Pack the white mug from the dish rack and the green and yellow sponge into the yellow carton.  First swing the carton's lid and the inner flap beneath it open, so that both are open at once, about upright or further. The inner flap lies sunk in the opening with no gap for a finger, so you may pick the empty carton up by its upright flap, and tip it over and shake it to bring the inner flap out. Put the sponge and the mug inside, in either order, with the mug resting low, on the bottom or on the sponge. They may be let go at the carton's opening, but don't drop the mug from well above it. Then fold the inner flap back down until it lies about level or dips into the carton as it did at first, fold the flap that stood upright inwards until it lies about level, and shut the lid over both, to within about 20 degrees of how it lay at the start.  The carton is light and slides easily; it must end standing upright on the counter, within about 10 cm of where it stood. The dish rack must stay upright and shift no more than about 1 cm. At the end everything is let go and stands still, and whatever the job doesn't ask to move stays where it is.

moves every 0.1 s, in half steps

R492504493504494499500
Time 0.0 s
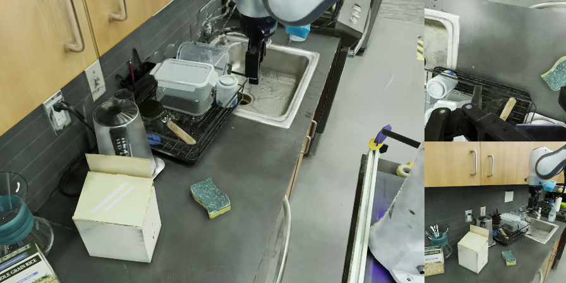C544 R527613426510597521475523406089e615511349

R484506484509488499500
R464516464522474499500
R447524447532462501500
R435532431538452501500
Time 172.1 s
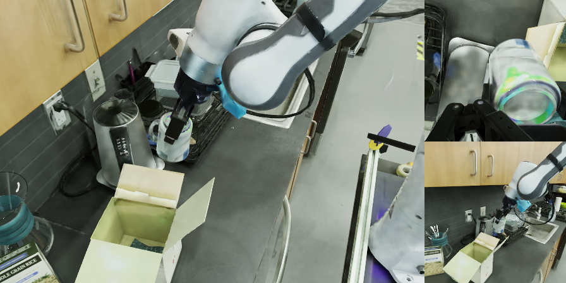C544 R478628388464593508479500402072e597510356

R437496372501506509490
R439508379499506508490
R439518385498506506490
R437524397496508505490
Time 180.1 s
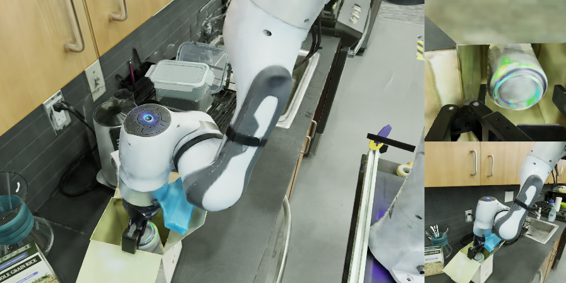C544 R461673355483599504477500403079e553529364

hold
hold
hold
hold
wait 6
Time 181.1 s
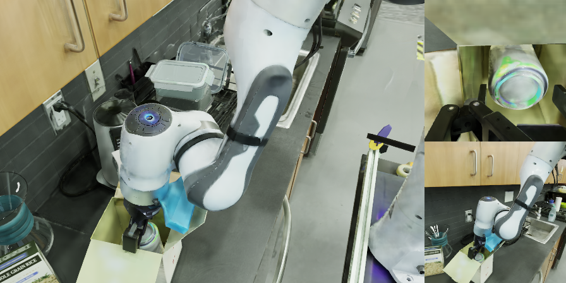C544 R461673355483599504477500403079e553529364

hold
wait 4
R497498501
R497494501
R500478500
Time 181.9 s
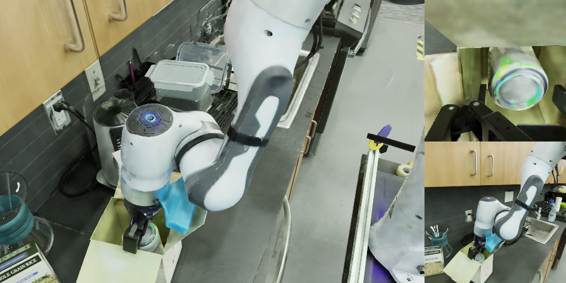C544 R461673355483598504477500403079e553528364

R503460499501500503500
R507430498501500504500
R511404498501500509500
R520380497502500511500
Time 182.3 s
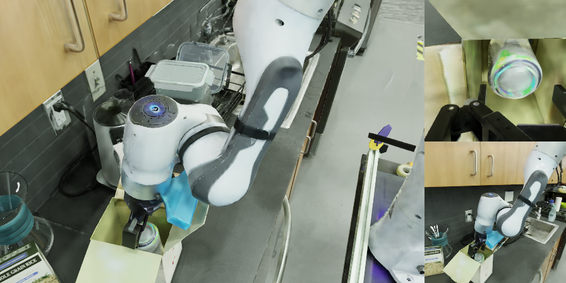C544 R461666354480598504476499403079e558525363

R529366497504500512500
R543360498505498510500
R555360500506498508500
R556384505507498505500
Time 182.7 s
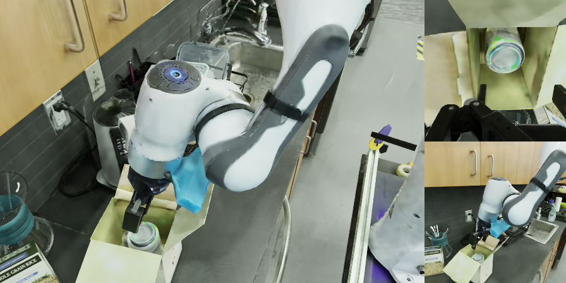C544 R465648352473596505476498403079e573516359

R550406507506498502500
R537440509
R523466508
R513482507
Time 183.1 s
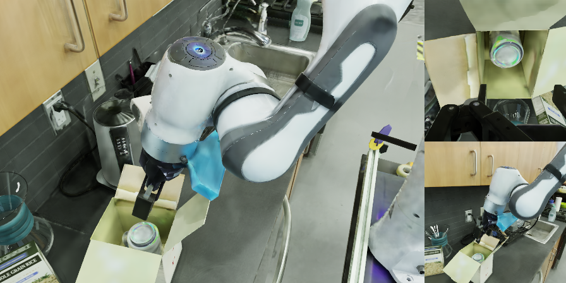C544 R470640353471596507476499403079e584512354

R505488504
R501490504
R499488504
R497488503
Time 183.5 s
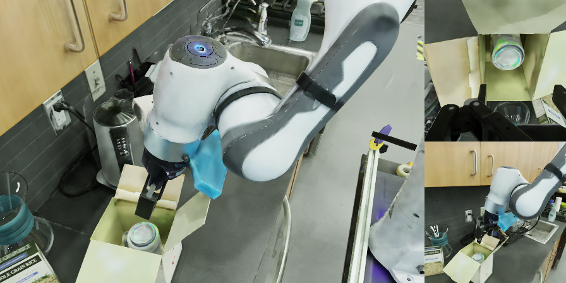C544 R471640353472596506476500403079e584512354

R495488502
R494490500
R494494500
R496500501
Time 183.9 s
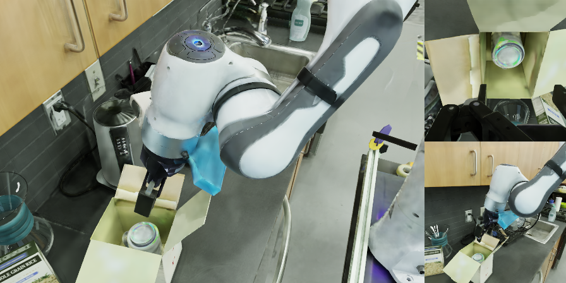C544 R470638353473596507477500403079e585512353

R496502499
R498504499
R498504499
R498504499
R498504499
R498504499
R498504499
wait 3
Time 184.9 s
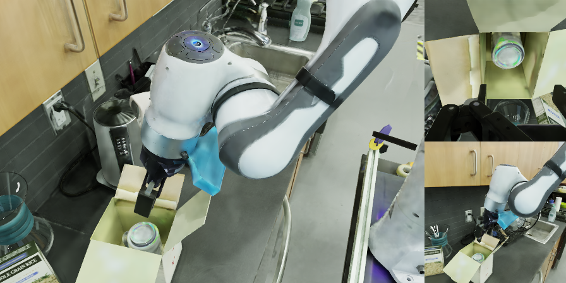C544 R470638353473596506477500403079e585512354

hold
hold
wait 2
R507486498499500502477
R517472495499500502477
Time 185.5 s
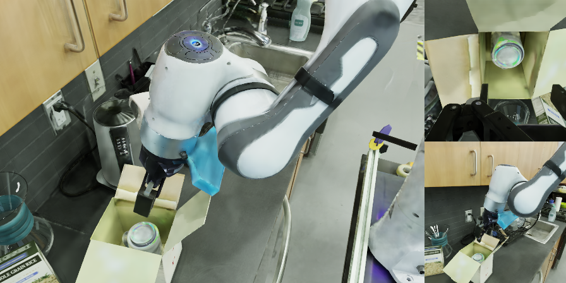C544 R470638353473596506477499403071e586512353

R542440489501500503460
R567410485502500501461
R604400477503498499460
R633400473503498497460
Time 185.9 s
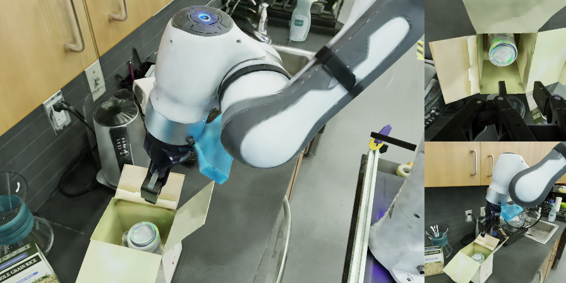C544 R475628350474596505477498403033e596511349

R656428472503498497462
R671456473501500496471
R662500479501500498480
R648534484502500501490
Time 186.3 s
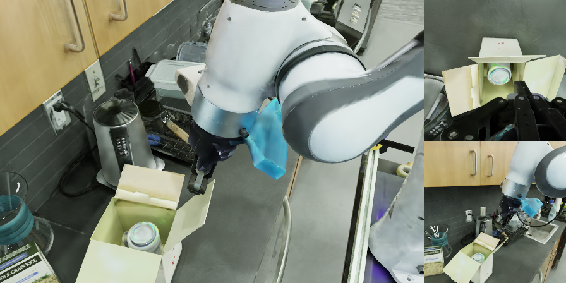C544 R495622345477597505477500403000e618512344

R608566494
R572586500
R528584504
R501578504
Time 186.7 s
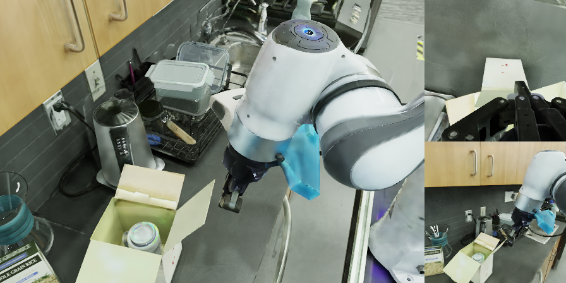C544 R506633345478597506478501402000e623513343

R465550509
R438528514
R410504521
R390490523
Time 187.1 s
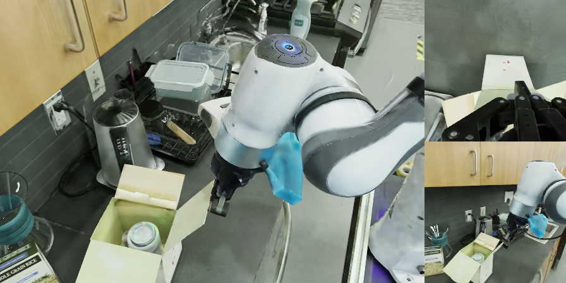C544 R499637347477597506478501402000e612511344

R378486523
R376488522
R376500522501504504500
R378510523500504506500
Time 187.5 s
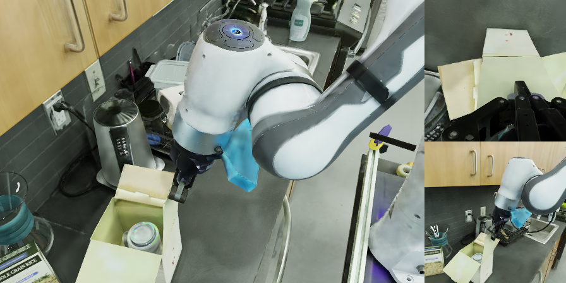C544 R482634351475597507478501402000e598510348

R380526521501502509500
R379538519500502513500
R385556514498502512500
R392570513497502509500
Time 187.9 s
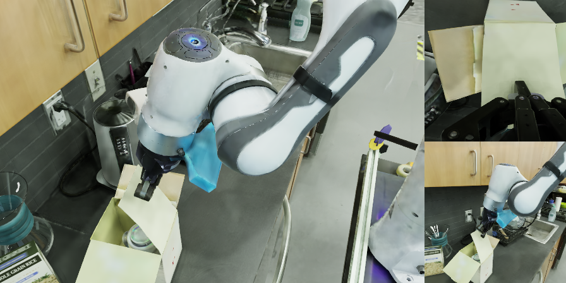C544 R466638356471595508478502403000e582513355

R404582508497502508500
R413590507496502505500
R429592503496502505500
R442590496
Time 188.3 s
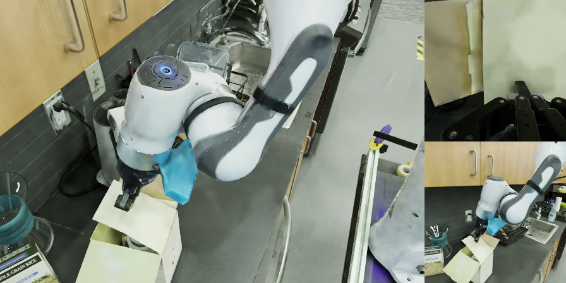C544 R456651359470595508477501403000e567520362

R456582493
R465576490
R474558491
R478544490
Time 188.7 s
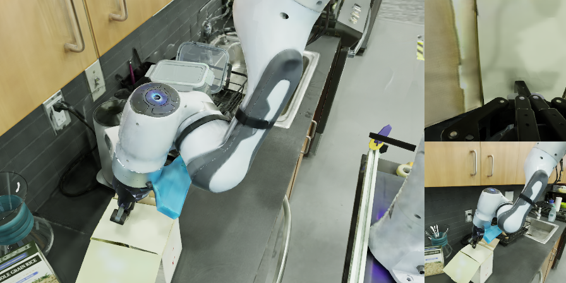C544 R452662359470595508477501403000e557526365

R484524490
R489510490
R491502488
R493500489
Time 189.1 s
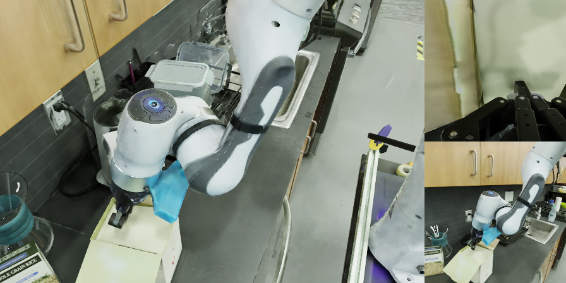C544 R451664359470595508477500403000e555527365

R495500490
R499500491
R500502494
hold
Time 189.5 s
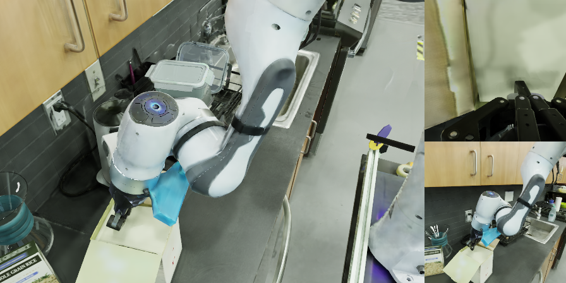C544 R450664358468594507477500403000e554528364

hold
hold
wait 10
R508484507497498501500
R515468512494498504500
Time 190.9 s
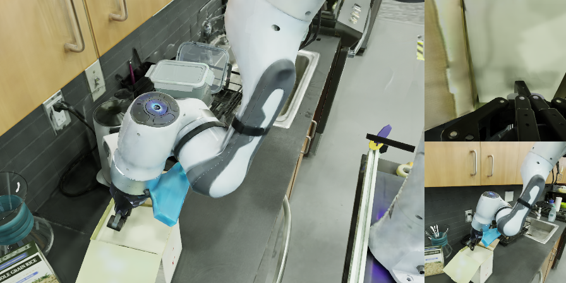C544 R450664358467594507477499403000e555527365

R532436528487494508500
R548404544481490510500
R555406560480488510500
R558420565484488509500
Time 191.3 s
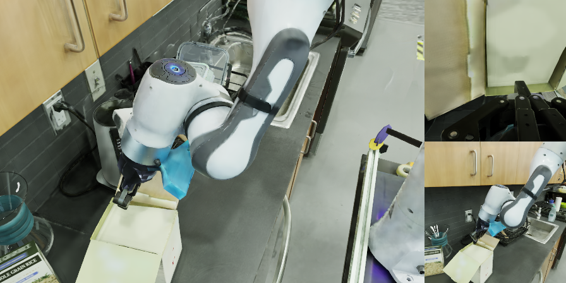C544 R453653363463593495480487403000e564523372

R558442565485488507500
R551454554487488508500
R547468565483488507500
R536472561483488507500
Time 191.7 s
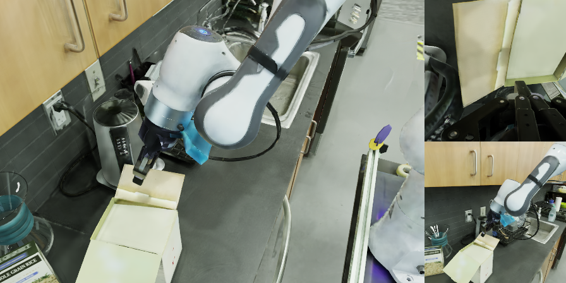C544 R461647373460590486484478404000e577520381

R538474584474486508500
R534486590463482508500
R531496598453478513500
R513520577448478516500e590630691
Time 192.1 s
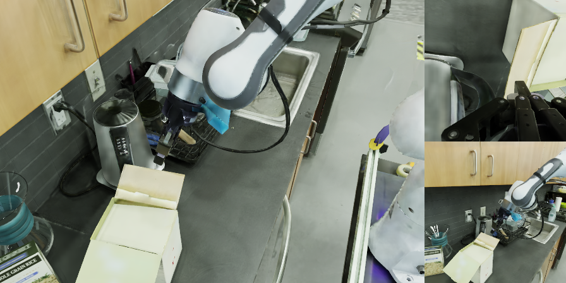C544 R470649388461588473490467406000e588526397

R493534549447478519500
R475544504458482517500
R464550475469488515500
R462528457486492510500
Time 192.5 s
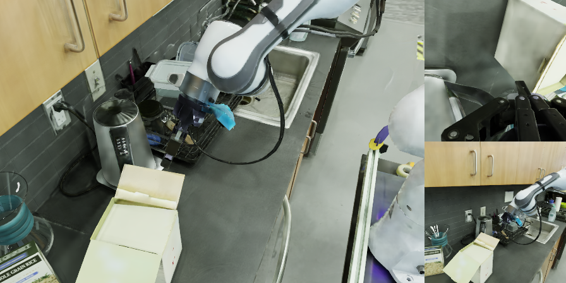C544 R471657389458578453498448415000e595542416

R462504453498494506500
R460466456512500502500
R467442461524506498500
R474434455536512494500
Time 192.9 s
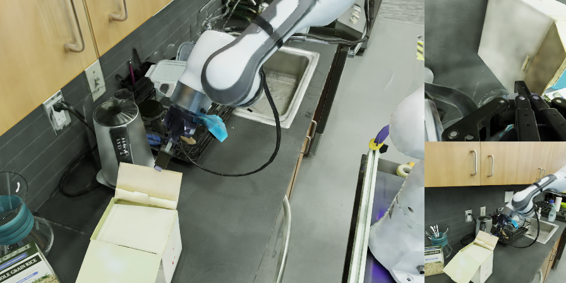C544 R465655380456577453500448415000e589542414

R484436450546518489500e442356333
R490454444557522484500
R493466442563524484500
R494484458560522485500
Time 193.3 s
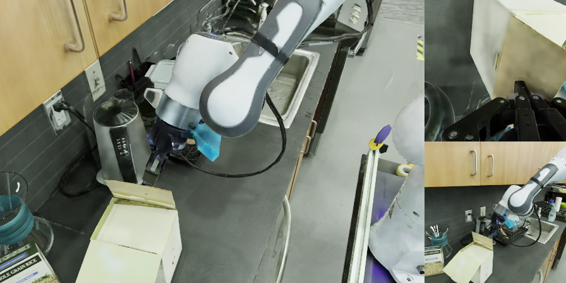C544 R463652366460587471491465407000e579527395

R488478479552520491500
R486474491544518496500
R485472495536516500500
R484492484530514500500
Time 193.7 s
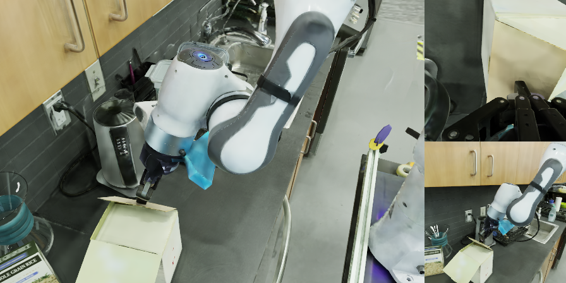C544 R463652362463593494483487402000e571519371

R484498484521512501500
R479514469522512499500
R476530470517510500500
R476546470515508499500
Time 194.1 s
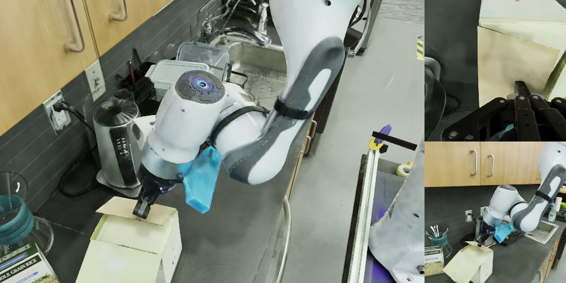C544 R462655356463593505479496402000e567519363

R477548481510506497500
R477544494506506496500
R475528504505504498500
R477516511
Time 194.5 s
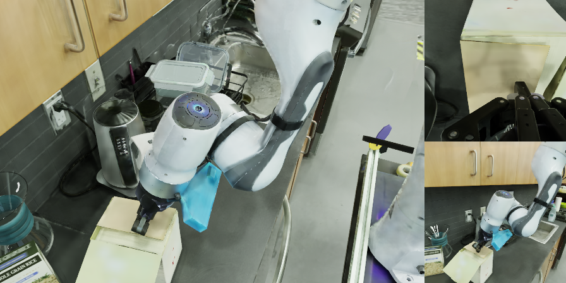C544 R462661353464593507478498403000e562522361

R480506510
R482502509
R483500507
R483500507
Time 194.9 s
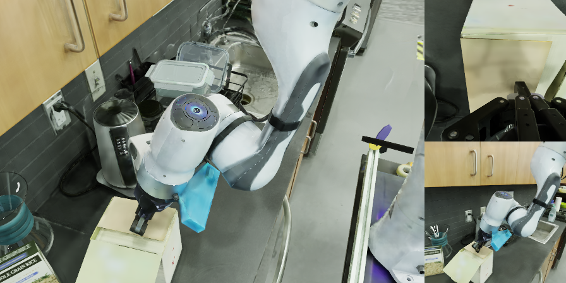C544 R461661353464593507477499403000e561522361

R487502506
R492502506
R496502505
hold
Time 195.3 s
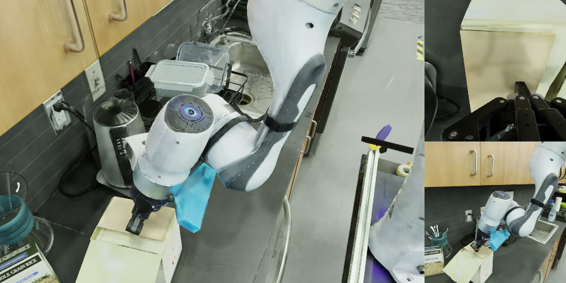C544 R459661354464593509477500403000e560523361

hold
hold
hold
hold
R503492492505502498518
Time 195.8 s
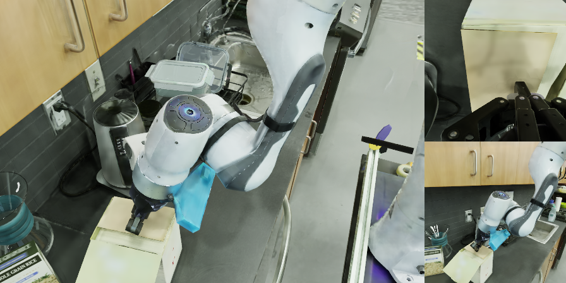C544 R459661354464593509477501403001e560523360

R502484488508506496518
R502464471520512492533
R500446458530516487524
R500438434536518483533
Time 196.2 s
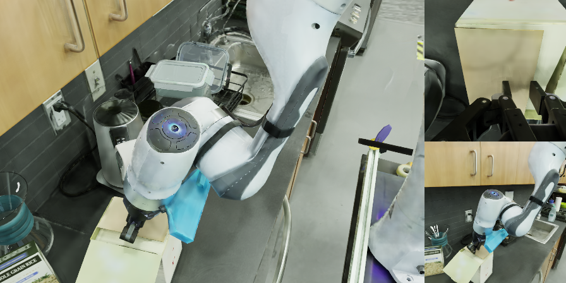C544 R459658351470593522472513405034e561522356

R501438418539520480524
R502456403538520475534
R503474395539520473525
R499492389538520471533
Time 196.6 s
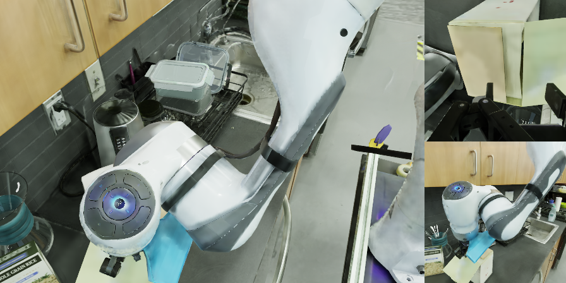C544 R460649338483587546466538414069e560523346

R494508385537520468525
R488526390534520465516
R483540397534520463507
R479560414533518461500
